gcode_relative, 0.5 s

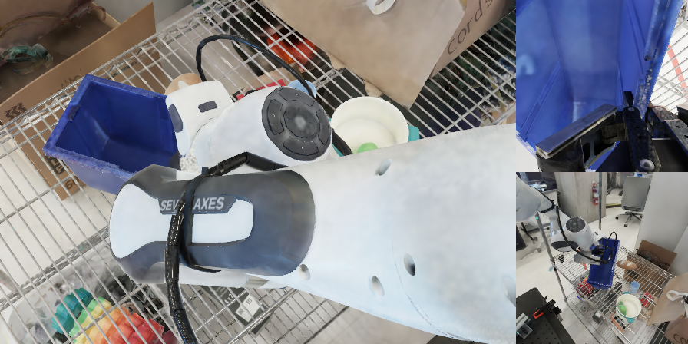R 698 216 142, 47 22 -85, -57 82 -10, 9. Camera 337 332 855, 38 -28 -88, -60 -80 0

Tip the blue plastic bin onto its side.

G91 G1 X3.6 Y-1.9 Z49.4 A16.6 B11.1 C2.7 S0.0
